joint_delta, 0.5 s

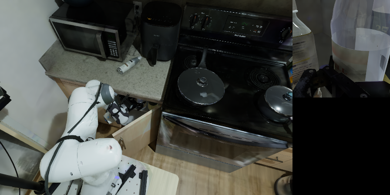R joints 31 93 -11 -78 -116 112 -1, 645 31 -268, 85 -51 -14, -52 -86 0, 79. Camera -63 -241 892, 52 17 -83, 32 -95 0

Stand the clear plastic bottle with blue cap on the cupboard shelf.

R496521493530487512499461
